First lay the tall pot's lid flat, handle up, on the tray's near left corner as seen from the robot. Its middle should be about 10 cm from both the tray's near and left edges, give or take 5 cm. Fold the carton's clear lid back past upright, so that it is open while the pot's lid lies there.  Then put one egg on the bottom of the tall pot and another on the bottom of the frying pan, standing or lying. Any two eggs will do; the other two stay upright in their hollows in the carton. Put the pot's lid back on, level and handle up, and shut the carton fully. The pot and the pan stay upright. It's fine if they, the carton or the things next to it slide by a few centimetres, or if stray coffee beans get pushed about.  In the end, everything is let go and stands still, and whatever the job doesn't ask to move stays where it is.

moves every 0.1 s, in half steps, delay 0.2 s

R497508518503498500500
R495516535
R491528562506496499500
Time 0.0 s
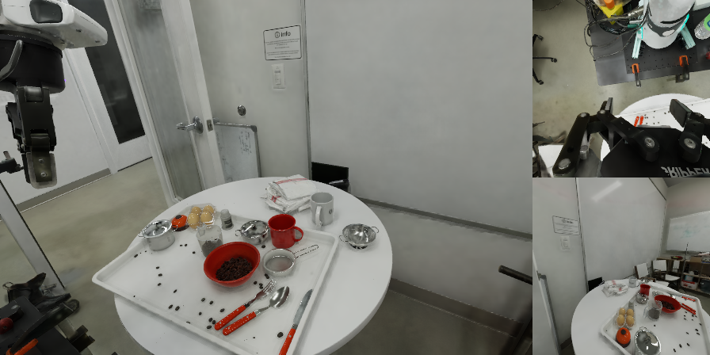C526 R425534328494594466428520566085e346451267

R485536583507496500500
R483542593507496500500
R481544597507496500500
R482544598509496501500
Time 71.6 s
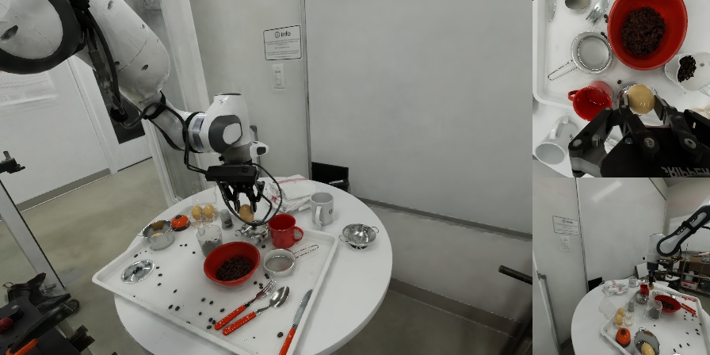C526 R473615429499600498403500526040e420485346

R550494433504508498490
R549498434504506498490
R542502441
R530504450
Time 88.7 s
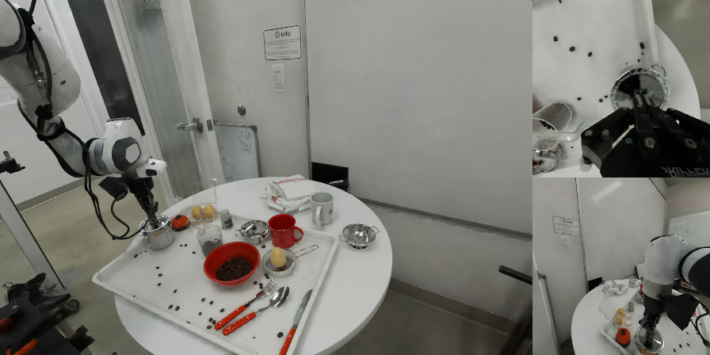C526 R388625448498600501429498570003e386481362

R501518508498506496498
R501518508498506496498
R500514507498506496498
R500508507498506496498
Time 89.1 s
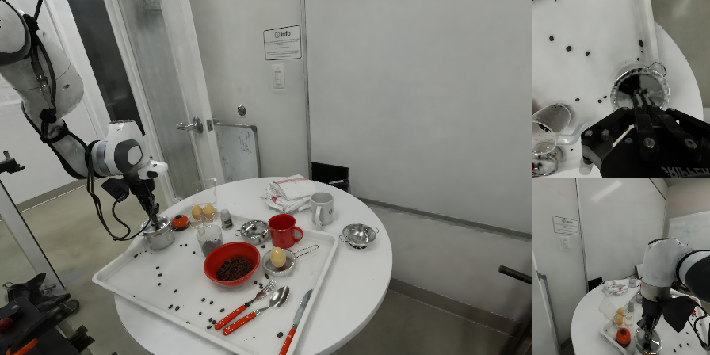C526 R388628448498600501429498571003e386483363

R500502507498506496498
R498498506498506496498
R499496504498506496498
R498498503498506496498
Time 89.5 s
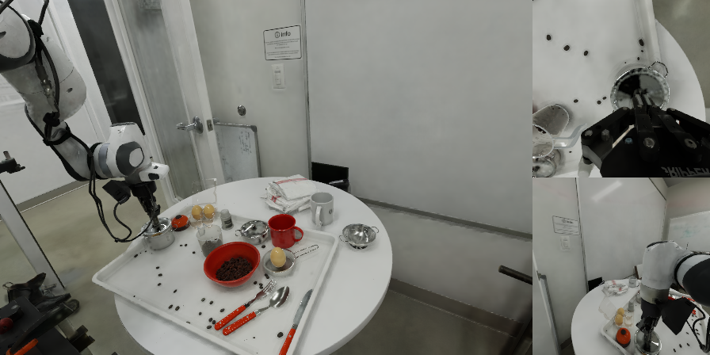C526 R388629449498600500430498571003e385484364

R498498503
hold
hold
hold
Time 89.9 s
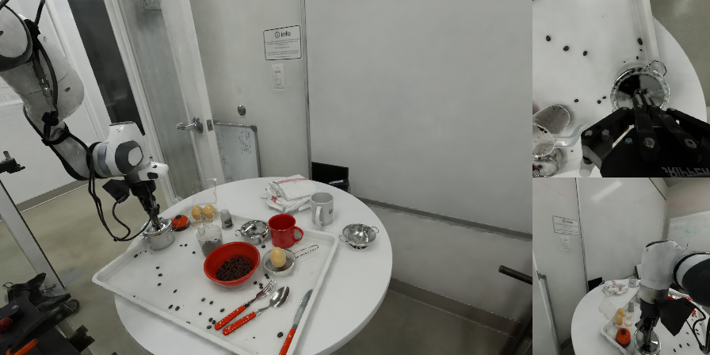C526 R388629450500600500431500573003e384484364

R504500498
hold
hold
hold
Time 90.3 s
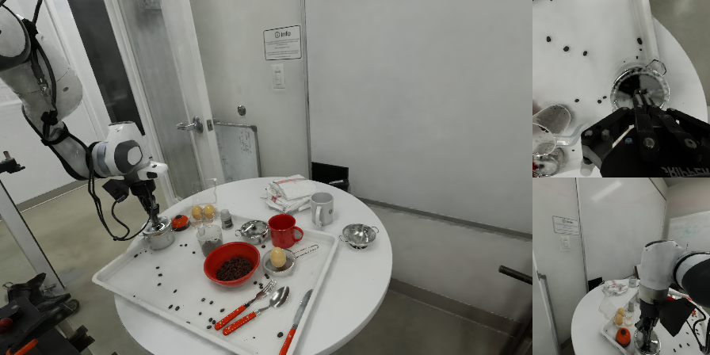C526 R388629450500600499432500573003e383484364

hold
R498506499
R498512499
R498516499
R499518502
R499518504
R500514507
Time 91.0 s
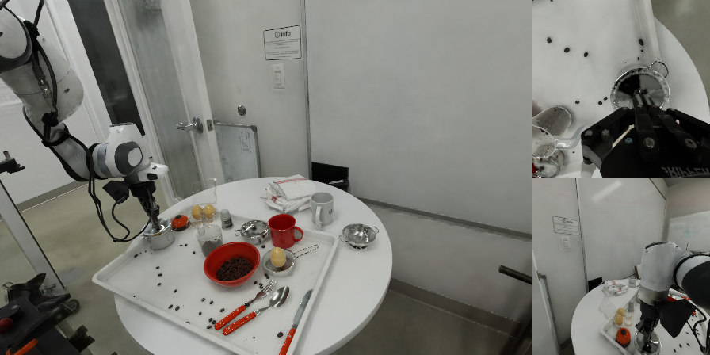C526 R388630449500600498432501573003e383485365

R500508507
R500504507
R500502507
R500502507
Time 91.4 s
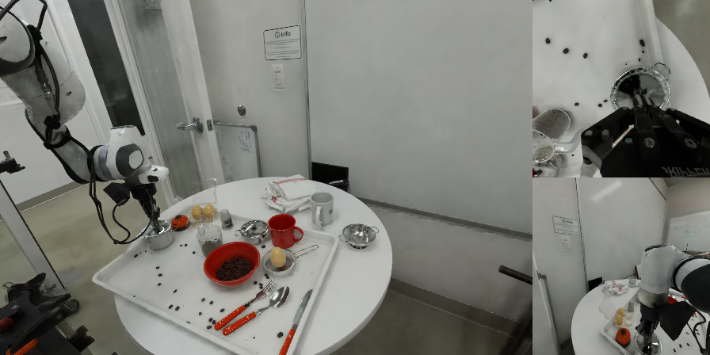C526 R388632449500600498432501573003e383486365

R500502507
R500502507
R501502506
R499502504
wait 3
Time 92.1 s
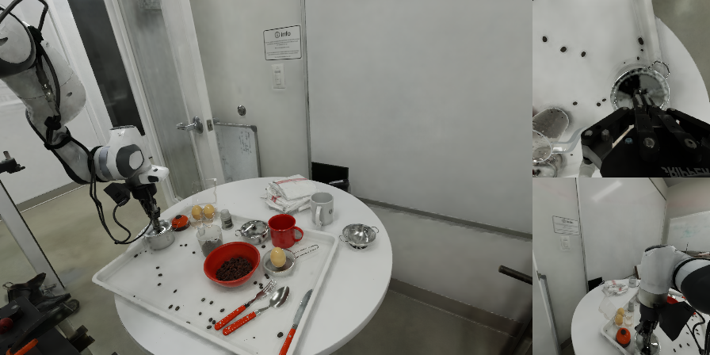C526 R388632450500600499432500573003e384486365

hold
R501500498500498500521
R501500498500498500521
R501500498500498500520
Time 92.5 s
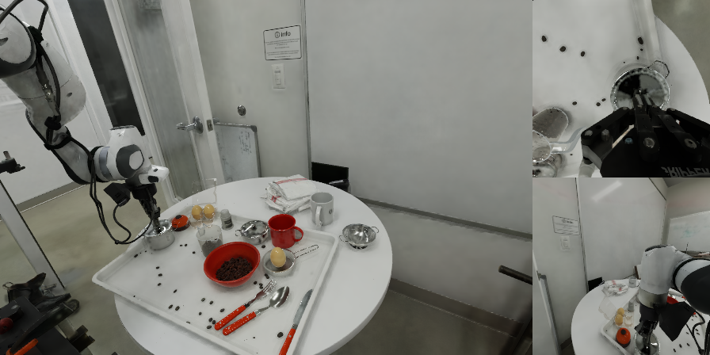C526 R388632450500600500432500573004e384487365

R500500500500498500511
hold
hold
hold
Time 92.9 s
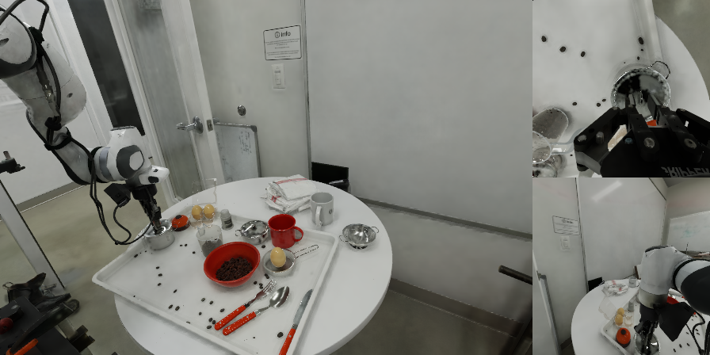C526 R388632449500600500432500573024e384487365

hold
hold
hold
hold
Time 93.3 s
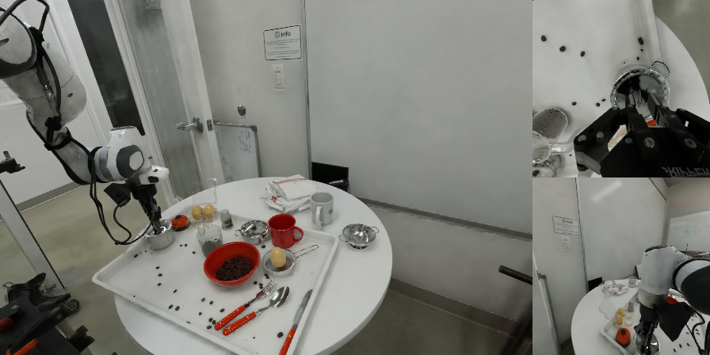C526 R388632450500600500431500573024e384487365

hold
R501482498
R501464498
R507430510
R513400519
R525390535500504500540
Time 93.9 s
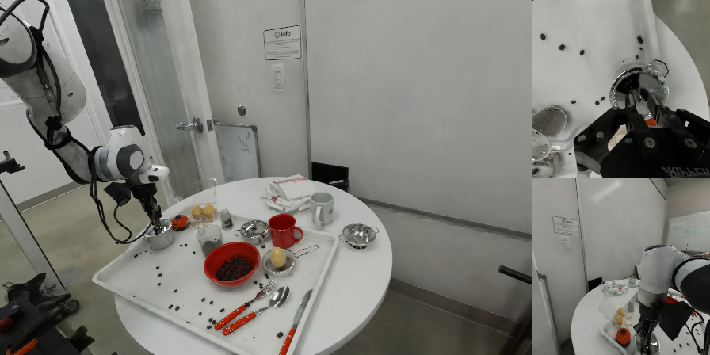C526 R388630451500600501431499572024e384485365

R532390545500508500540
R538424557503518502540
R541458563508528503540
R529486552507528505540
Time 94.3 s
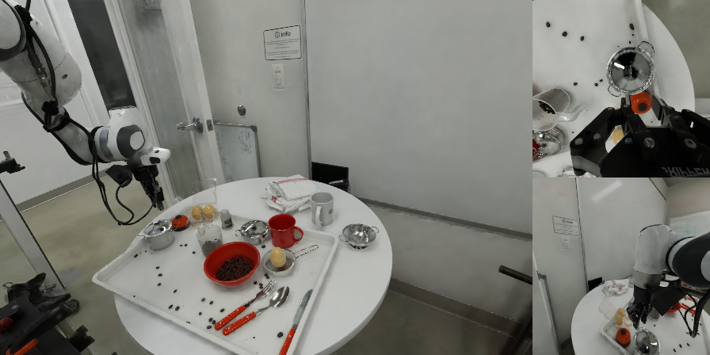C526 R393615459501600504432498574044e385482362

R528506557508532506531
R529518570511536505523
R529520570511534505514
R534520580514536505505
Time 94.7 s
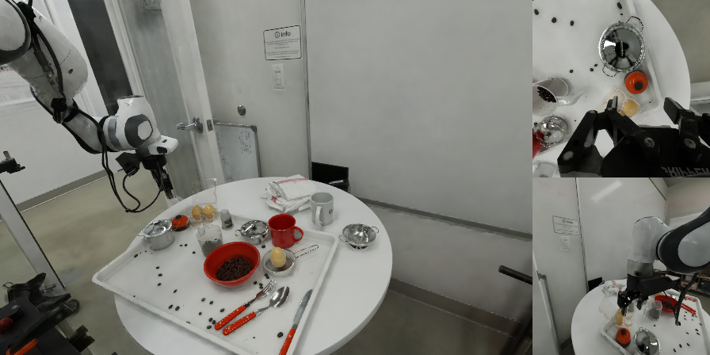C526 R399612467500600509442493581080e387484363

R536520587515538503500
R535518581515536503500
R536518587515536503500
R536518591518538503500
